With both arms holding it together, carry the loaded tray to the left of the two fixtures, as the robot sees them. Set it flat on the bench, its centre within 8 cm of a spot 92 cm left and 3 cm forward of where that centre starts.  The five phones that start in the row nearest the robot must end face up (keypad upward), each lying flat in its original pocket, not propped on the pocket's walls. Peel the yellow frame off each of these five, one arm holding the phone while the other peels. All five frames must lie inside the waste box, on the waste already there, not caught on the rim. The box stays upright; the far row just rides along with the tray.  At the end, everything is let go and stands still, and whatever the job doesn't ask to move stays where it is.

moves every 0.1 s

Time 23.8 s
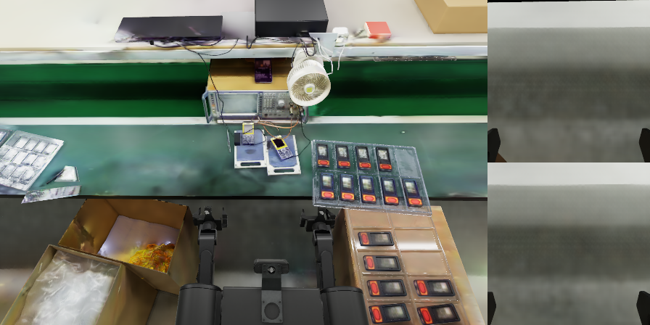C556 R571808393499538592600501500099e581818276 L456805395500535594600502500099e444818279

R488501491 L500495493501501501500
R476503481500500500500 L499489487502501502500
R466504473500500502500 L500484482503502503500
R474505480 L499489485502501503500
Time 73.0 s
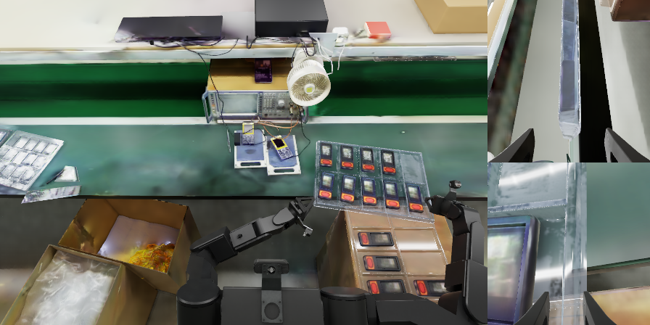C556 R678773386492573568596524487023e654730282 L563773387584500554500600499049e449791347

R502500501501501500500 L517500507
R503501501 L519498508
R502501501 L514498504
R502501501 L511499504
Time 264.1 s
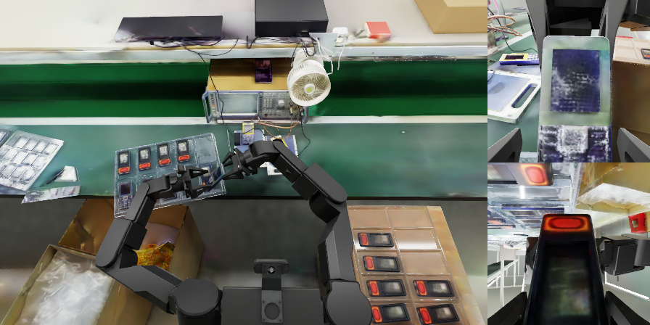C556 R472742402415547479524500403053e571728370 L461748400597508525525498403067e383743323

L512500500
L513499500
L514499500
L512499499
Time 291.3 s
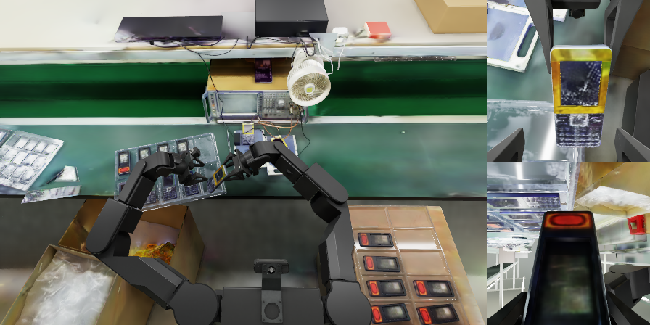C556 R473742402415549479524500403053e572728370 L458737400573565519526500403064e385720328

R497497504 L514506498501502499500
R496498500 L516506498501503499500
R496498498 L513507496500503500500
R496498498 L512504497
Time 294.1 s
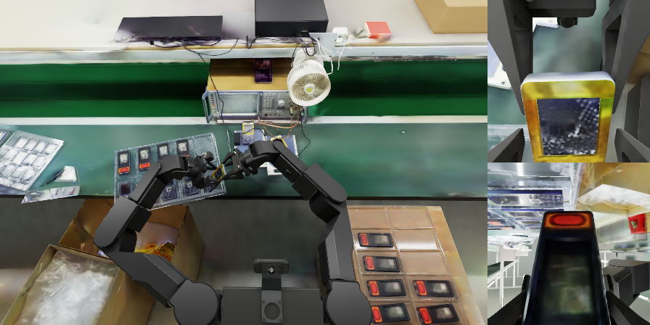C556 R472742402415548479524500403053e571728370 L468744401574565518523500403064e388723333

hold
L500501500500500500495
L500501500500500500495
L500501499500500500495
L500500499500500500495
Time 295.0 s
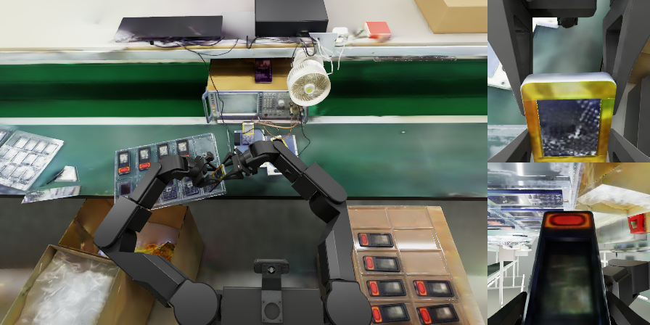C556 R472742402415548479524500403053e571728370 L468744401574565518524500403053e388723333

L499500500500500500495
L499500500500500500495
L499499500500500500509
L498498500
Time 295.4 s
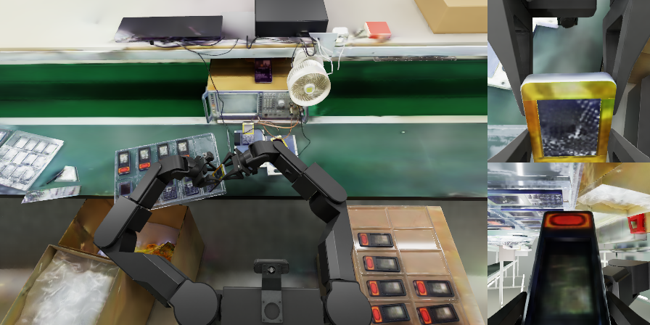C556 R472742402415548479524500403053e571728370 L468744401574565518523500403052e388723333

L497497500
L497497500
L495495500
L493493499
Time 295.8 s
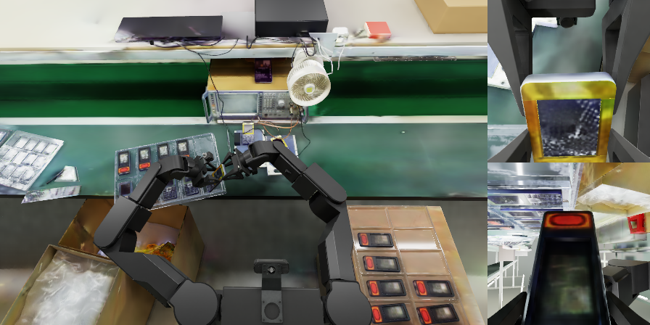C556 R471742402415548478525500403053e571728370 L468744400574565517523500403053e388723332

L487486497
R502500501 L480481496
R503500503 L483483498
R503500501 L490490503501497499500
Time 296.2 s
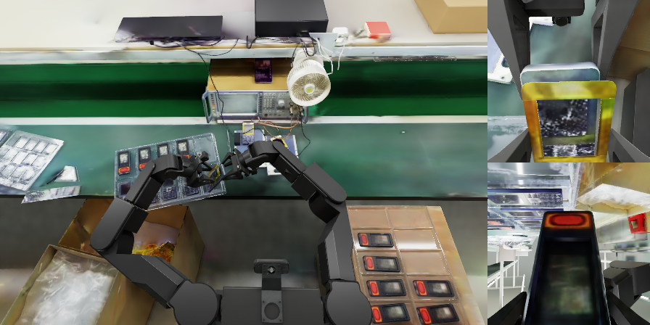C556 R471742402415548479524500403053e571728370 L464741398574565516521500402053e386722330

R502500501 L495494503
L495495503
L495495502
L495495502
L495495502
L496496502
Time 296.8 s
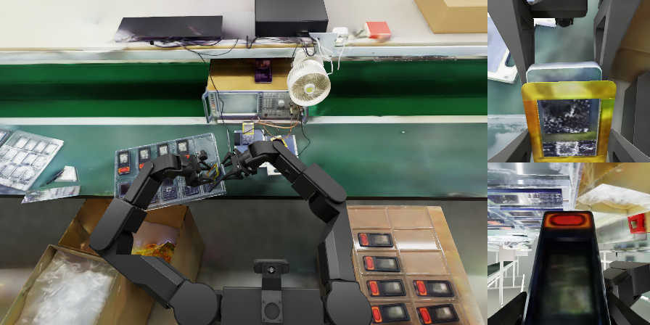C556 R471742402415548479524500403053e571728370 L464740399575564517522500403053e386721330

L498498501
hold
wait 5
L491507490499498503500
L481513480498496506500
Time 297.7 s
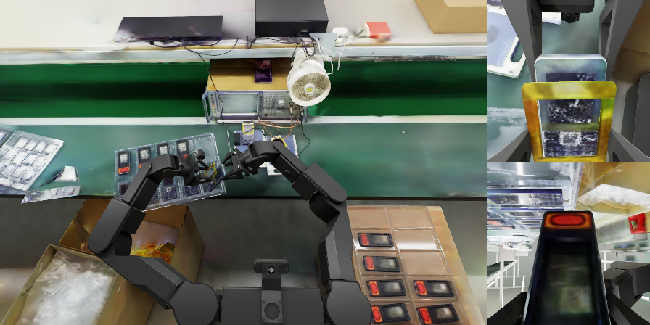C556 R471742402415548479524500403053e571728370 L460740398573565520527499404053e385721327

L478518470498497508500
L491515477498500505500
L494518478498500506500
L488521475497498508500
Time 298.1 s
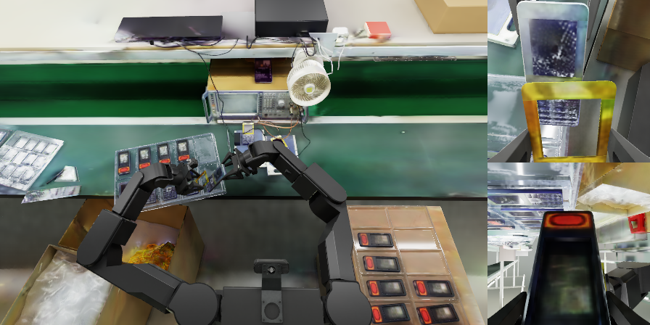C556 R471742402415548479524500403053e571728370 L454743392568569523531500405053e380721319

L481524467496498509500
L488518478497499506500
L491520478497499505500
L488524474496498507500
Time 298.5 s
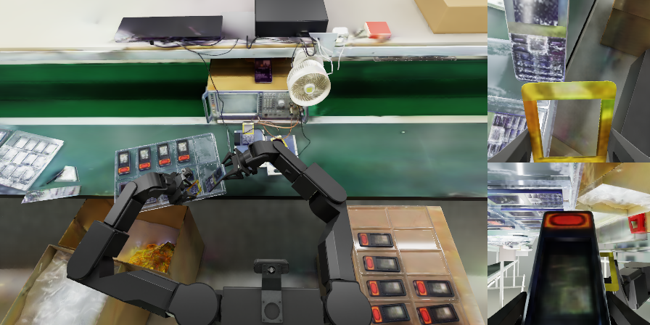C556 R471742402415548479524500403053e571728370 L446747385562575525537501407053e376720309

L481527467495497508500
L489520478497499506500
L492520478496500506500
L488523474496499507500
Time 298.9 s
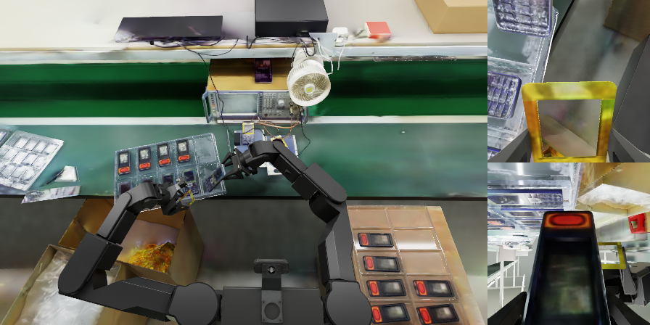C556 R471742402415548479524500403053e571728370 L438753375553581525542501409053e374720298

L481526468495497508500
L488519477496498505500
L492519478497499505500
L487522474496499507500
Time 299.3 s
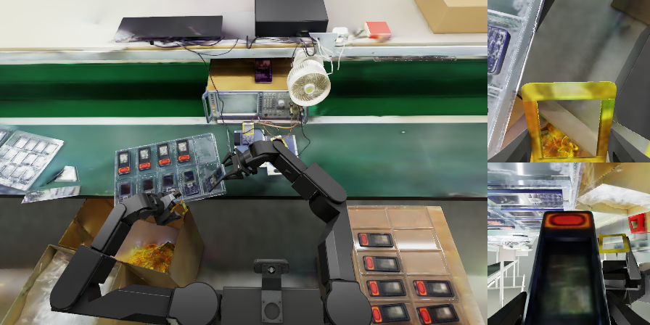C556 R471742402415548479524500403053e571728370 L430758368545585526547502412053e372719289

L481525467494497508500
L489518478496498505500
L492519479496500505500
L487523475496499507500
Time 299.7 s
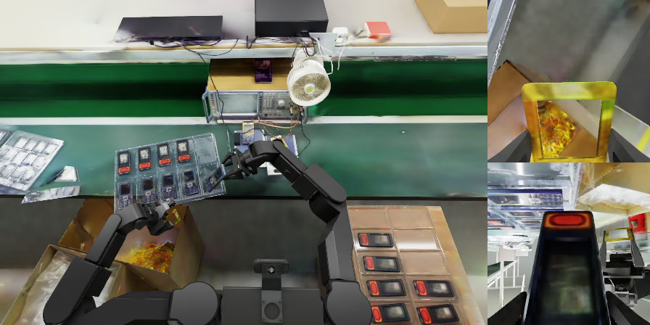C556 R471742402415548479524500403053e571728370 L422763360537589526552504415053e372718279

L481526469495497507500
L490518477495498505500
L492520481495499505500
L488525479496499506500
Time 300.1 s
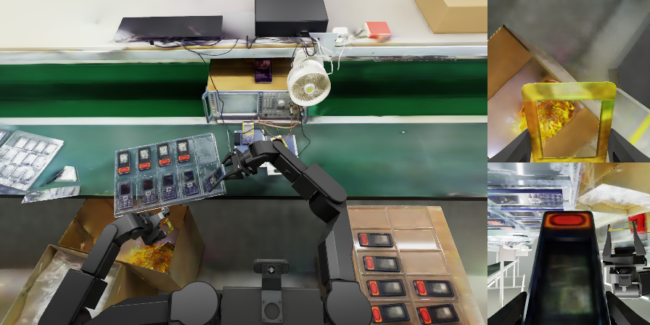C556 R471742402415548479524500403053e571728370 L415770354528593526557506418053e373716272

L482530473494497507500
L489520480495499504500e503489489
L493522485496500503500e502490497
L486527488497498507500
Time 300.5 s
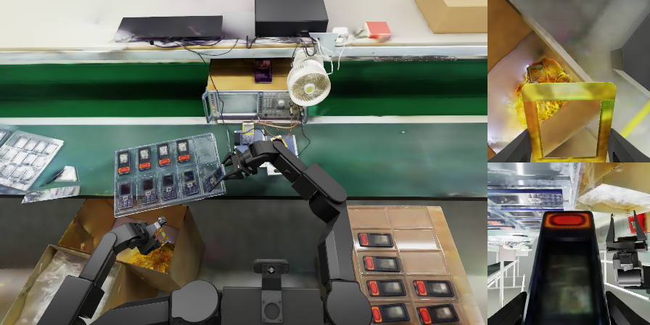C556 R471742402415548479524500403053e571728370 L407778348520595523560507421053e374713268

L481529485496496506500
L491523485495499503500
L490526491495499503500
L485532498497498505500
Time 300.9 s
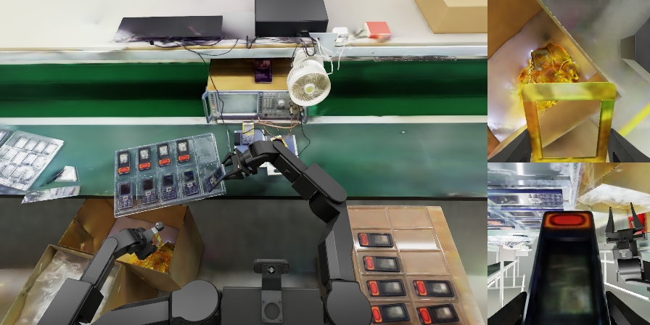C556 R471742402415548479524500403053e571728370 L401786346512597523563510423053e374713267

L482540496495497505500
L492527497495499502500
L495527502496500502500
L492533508497500503500
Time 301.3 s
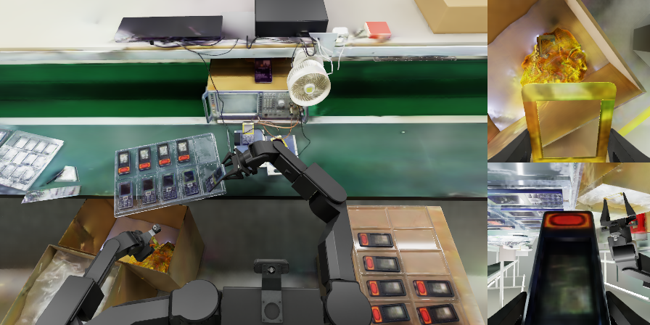C556 R471742402415548479524500403053e571728370 L395796347507597522566512426053e373713271

L491542507495499503500
L495529504496500502500
L496528505496501501500
L493533510497500502500
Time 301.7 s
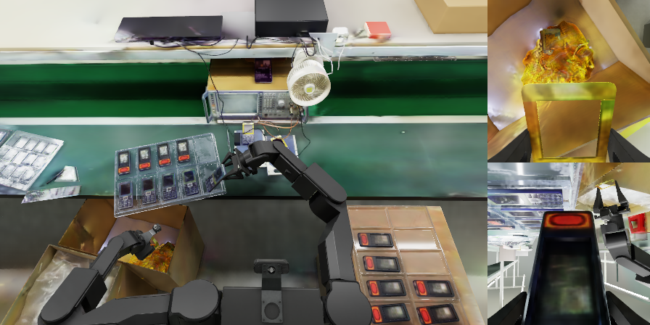C556 R471742402415548479524500403053e571728370 L391806352504598521568513428053e372716279

L493541513496500502500
L497529506496501501500
L495528507496501502500
L494533512497501502500
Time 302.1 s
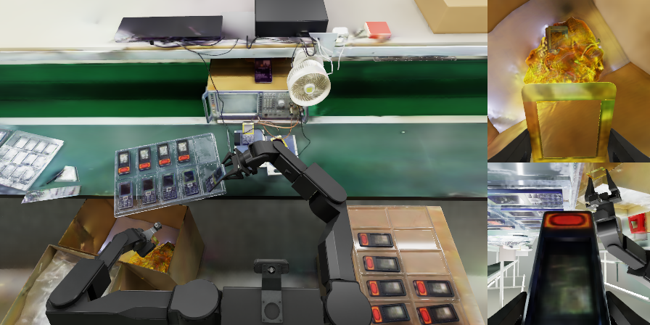C556 R471742402415548479524500403053e571728370 L388815357502598519569513429053e372720289

L495541515496501502500
L498529507497501502500
L496528506497500502500
L496534509497500502500
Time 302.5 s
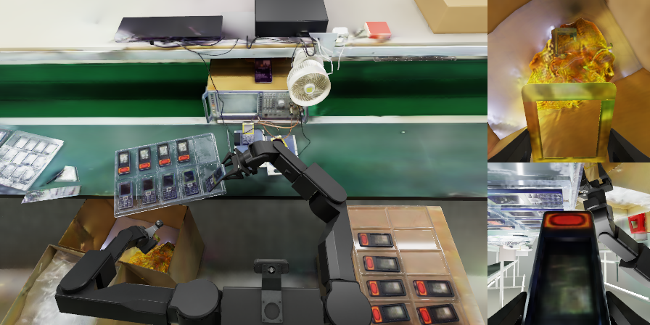C556 R471742402415548479524500403053e571728370 L386825363500598519570514430053e373725298

L494542513496501503500
L500530506497502501500e505521520
L496529505497501502500e505521516
L495533509498500502500
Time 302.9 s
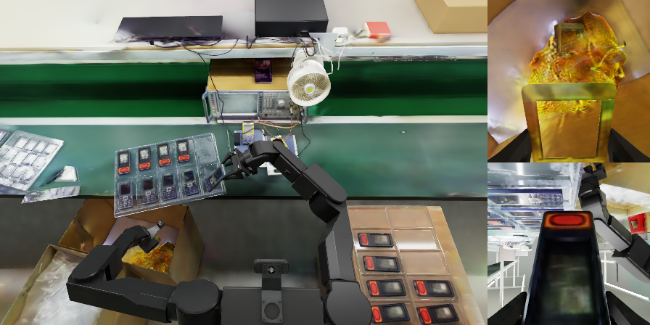C556 R471742402415548479524500403053e571728370 L384835366498599516570513429053e375732306

L496538518
L504528512
L499529505497500502500
L497535505497500502500
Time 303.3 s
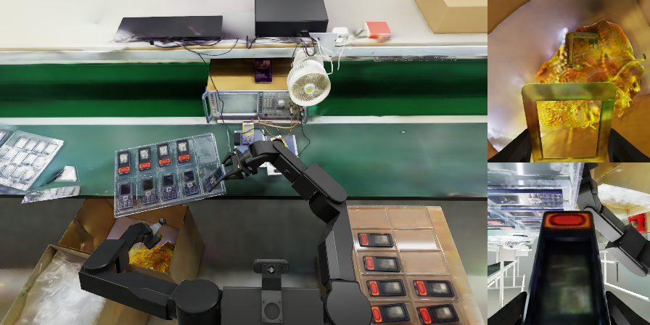C556 R471742402415548479524500403053e571728370 L381845374496598517571515431053e379740315

L497544507497500502500
L504534502497502501500
L501533498496501502500
L499538499497501502500
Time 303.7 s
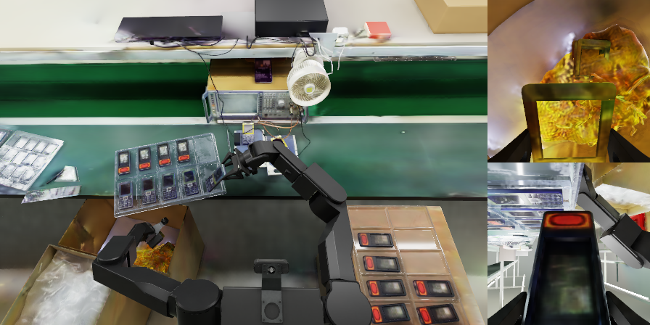C556 R471742402415548479524500403053e571728370 L380856378494598517572516432053e384748323

L499547499497501503500
L507536496496502501500
L506533493496501501500
L504537494e518531509
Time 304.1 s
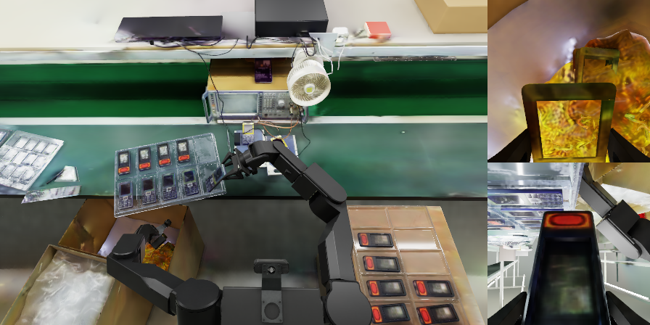C556 R471742402415548479524500403053e571728370 L380867380493598516571517432053e391757329

L503544489497501502500e522537509
L511536492
L509526496
L504523497
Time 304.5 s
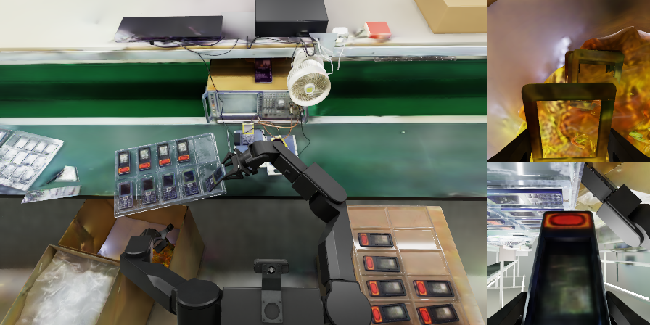C556 R471742402415548479524500403053e571728370 L381877379492598516571517432053e396765332

L505525492
L508525490497501501500
L508521491497501500500
L507518491497502500500
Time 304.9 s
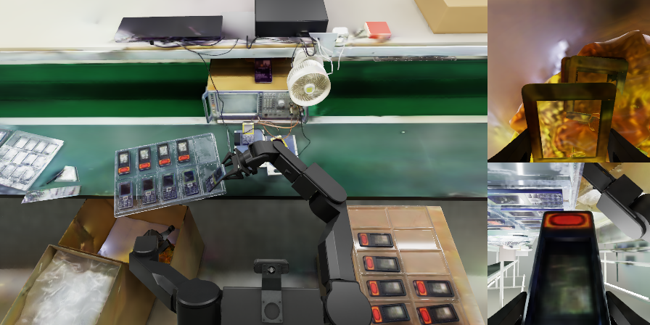C556 R471742402415548479524500403053e571728370 L381883380492598516572517433053e402771335

L506517491497502501500
L507517490497502501500
L508518489497502500500
L509518489497502500500
